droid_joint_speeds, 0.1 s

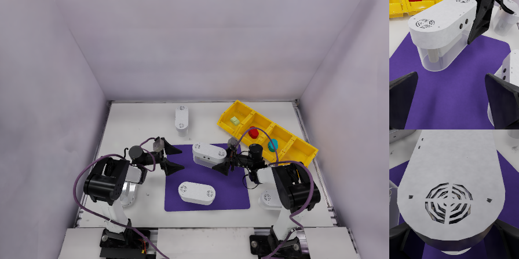R joints 14 109 39 49 -61 -5, 335 -70 76, 23 96 -18, 93 -27 -24, 62. L joints -8 109 33 79 70 -16, 322 97 123, 21 -98 2, -95 -20 23, 86. Camera -83 6 989, 55 3 -84, 4 -100 -1

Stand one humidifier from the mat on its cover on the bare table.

[0.09, -0.12, 0.02, 0.05, 0.41, 0.77, 0.77, -0.02, -0.12, -0.03, -0.16, -0.40, -0.55, 0.08]
